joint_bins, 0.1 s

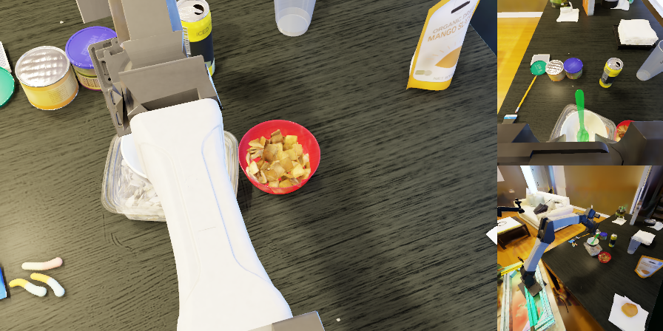R joints -9 134 128 -36 -5 -4, 597 -81 216, 74 -2 -67, -3 -100 0, 47. Camera 147 -3 788, 49 -22 -84, -42 -91 0

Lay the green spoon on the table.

128 136 132 139 124 127 161
